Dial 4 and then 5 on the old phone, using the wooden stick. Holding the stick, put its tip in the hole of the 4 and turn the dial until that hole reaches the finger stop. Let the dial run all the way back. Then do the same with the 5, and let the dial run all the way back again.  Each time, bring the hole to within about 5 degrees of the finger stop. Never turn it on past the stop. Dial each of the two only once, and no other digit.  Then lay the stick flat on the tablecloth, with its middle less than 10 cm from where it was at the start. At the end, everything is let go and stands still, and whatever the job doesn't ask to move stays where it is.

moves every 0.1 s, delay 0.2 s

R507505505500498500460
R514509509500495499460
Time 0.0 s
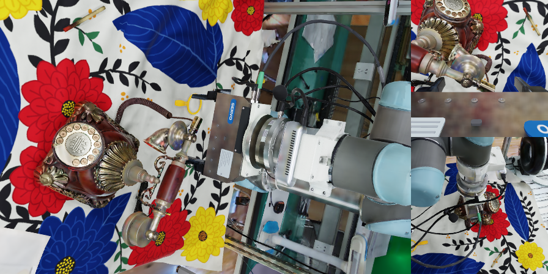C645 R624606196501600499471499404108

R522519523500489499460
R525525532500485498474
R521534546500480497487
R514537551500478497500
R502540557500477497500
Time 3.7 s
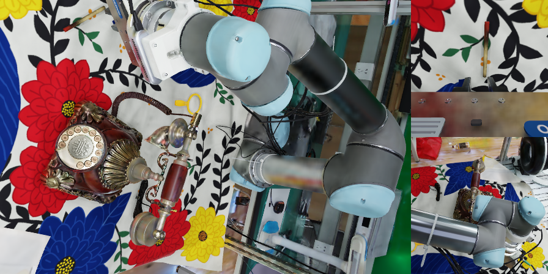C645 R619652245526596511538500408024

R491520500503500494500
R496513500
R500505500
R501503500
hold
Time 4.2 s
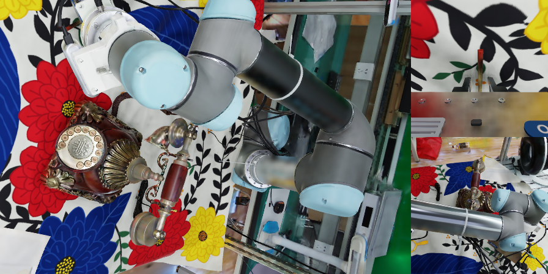C645 R614660245539590517538500407024

hold
hold
R500501501
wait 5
R500501500500500499476
R500501500500500499476
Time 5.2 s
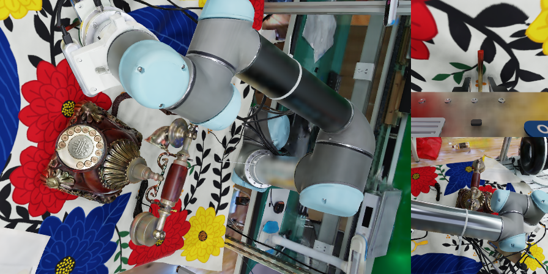C645 R614660244539590516538500407024

R500501500500500500489
R500501500500500500494
R499491499499500500494
R498481498499501500494
R490466489498507504494
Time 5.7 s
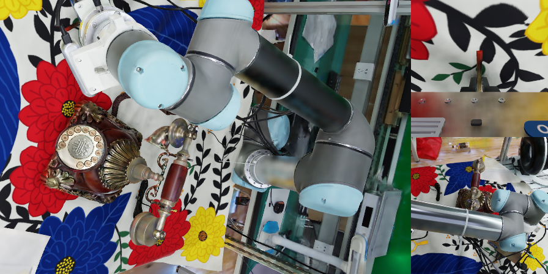C645 R614660245540590517538500407006

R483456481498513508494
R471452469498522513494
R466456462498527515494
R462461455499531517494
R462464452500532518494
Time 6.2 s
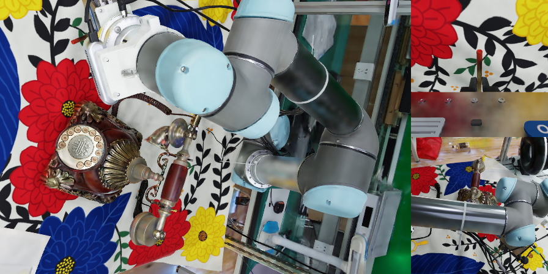C645 R607645237532595507519500402006

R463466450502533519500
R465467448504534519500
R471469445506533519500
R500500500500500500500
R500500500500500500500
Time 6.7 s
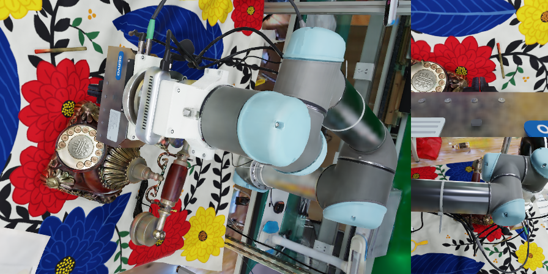C645 R590630215504600500467501406000

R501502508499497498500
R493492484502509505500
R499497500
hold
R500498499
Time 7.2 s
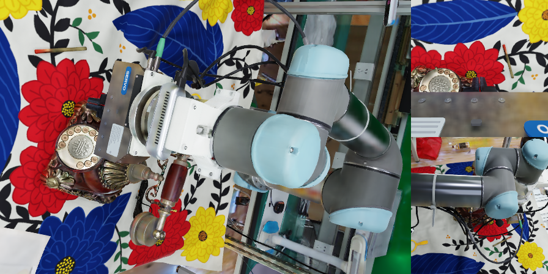C645 R588629212502600500462501408000

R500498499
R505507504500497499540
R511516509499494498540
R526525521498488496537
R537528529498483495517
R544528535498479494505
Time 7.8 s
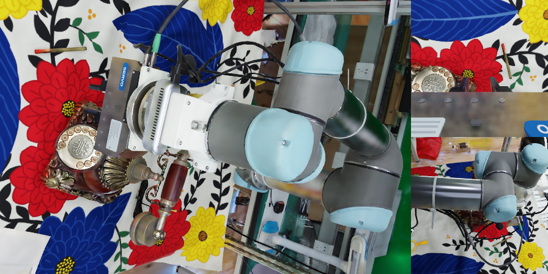C645 R591633214503600500467501406037

R544526536499478494500
R529525526499485496500
R515525517500491498500
R502516506
R502510503
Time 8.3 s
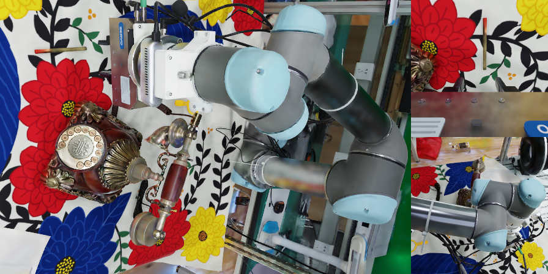C645 R608645228511599500495500400048

R500503500
R501502500
R500502500
hold
hold
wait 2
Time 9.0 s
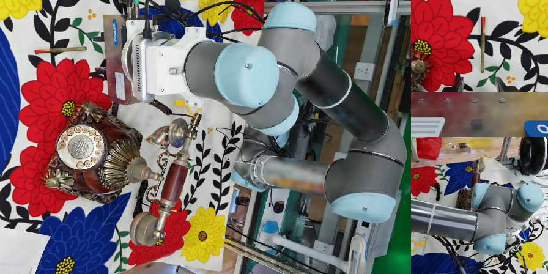C645 R608648229512599500496500400048

R496504501499500494476
R492508502499500489476
R485516503499500481487
R482521503499500478500
R481525503499500481500
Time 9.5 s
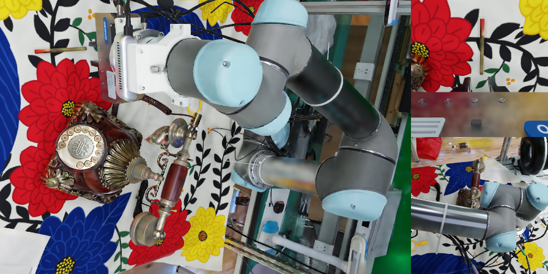C645 R606650230523597499496500400024

R484526503499500486500
R492520501500500493500
R496513500500500497500
R501505499
hold
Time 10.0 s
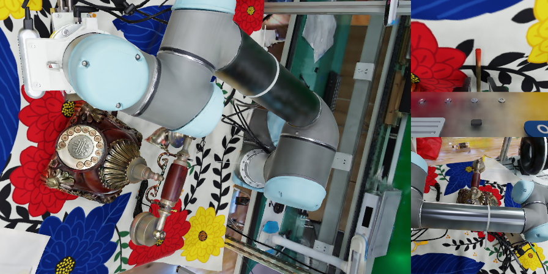C645 R600660231543590498496500400024

hold
hold
R499499500
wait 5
R500500500500500500476
R500500500500500500476
R500500500500500500490
R500500500500500500494
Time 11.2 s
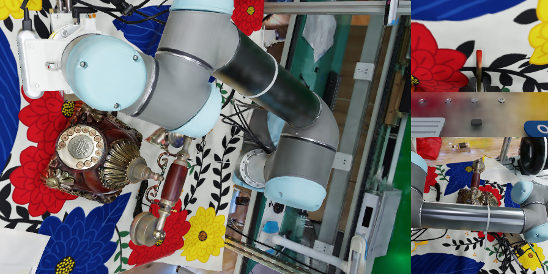C645 R599660231542591498496500400008

R500491499500501500494
R499481499500501500494
R493464493500505504494
R487454488501508508494
R479448475502516515494
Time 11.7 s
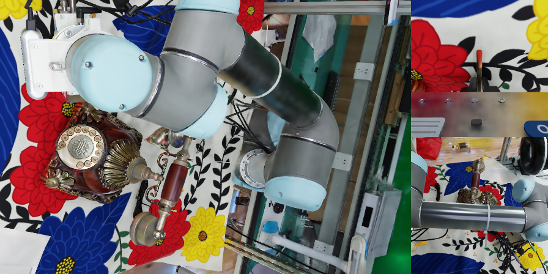C645 R599656230542591497495499400006

R474449468504520519494
R471452459506525523494
R472455456508526523494
R479459451510526523494
R483461449511525522494
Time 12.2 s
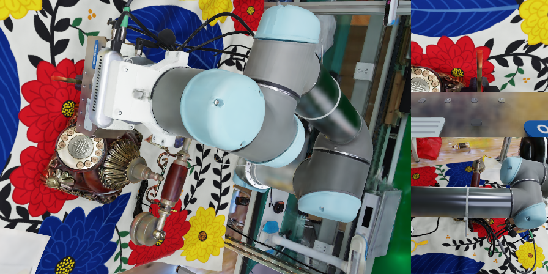C645 R589635218516599495467500406006

R493476452510519516494
R498489458507514511494
R503501471504507505494
R504503481502504503494
R502503492
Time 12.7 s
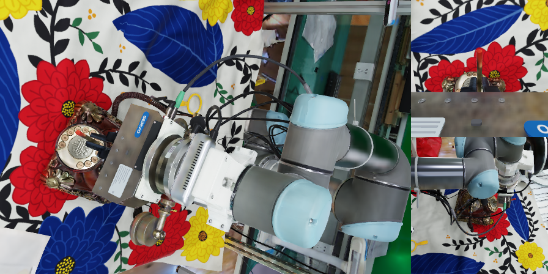C645 R583625197490599508439500421006

R501501497
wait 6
R502501497
R504503495
R505505494
R504504496
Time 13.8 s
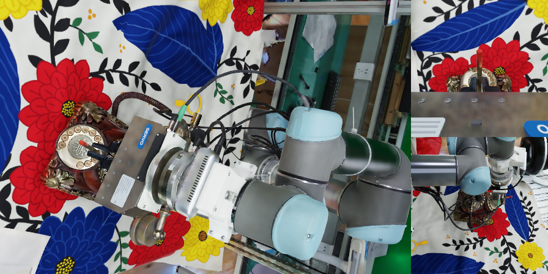C645 R584626193488599510437500422006

R503503498
R502502499
R503503500
R504503501
R504504501
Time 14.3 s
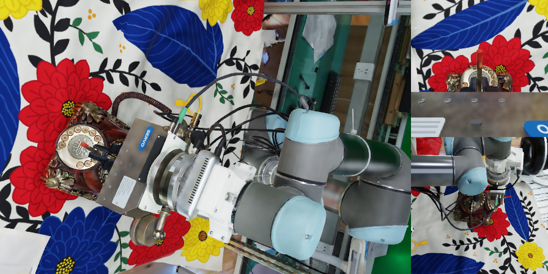C645 R585627192488599510437500422006

R503504500
R502504498
R502504497
R502504497
R503505497
R502504498
